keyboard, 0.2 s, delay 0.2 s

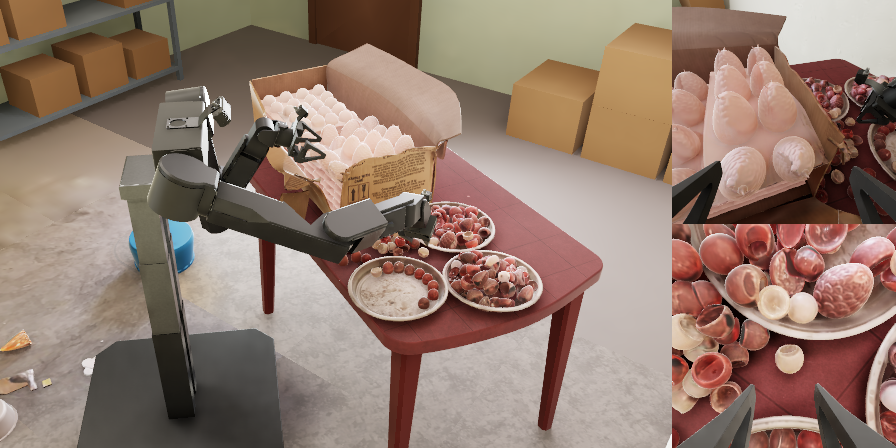R 238 1149 1598, 21 92 33, 90 -6 -42, 45. L -48 953 1791, 92 37 13, 14 1 -99, 99. Camera 1217, 0 56 83, 100 0 0

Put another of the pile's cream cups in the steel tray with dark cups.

R> d1 f6 w3
